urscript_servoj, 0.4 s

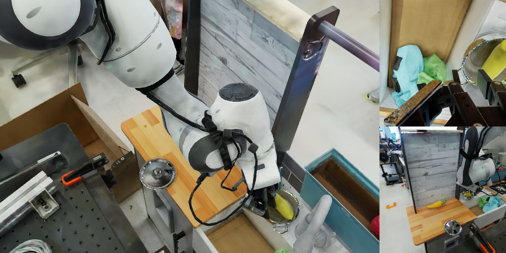R joints 23 62 -28 -104 19 167 62, 628 -123 71, 12 -32 -94, 94 34 0, 26. Camera 260 -361 884, 33 52 -78, 84 -54 0
servoj([0.3959, 1.0860, -0.4870, -1.8198, 0.3295, 2.9229, 1.0763])
rq_move(177)

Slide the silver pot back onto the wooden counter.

servoj([0.4014, 1.0891, -0.4894, -1.8242, 0.3320, 2.9270, 1.0777])
rq_move(174)
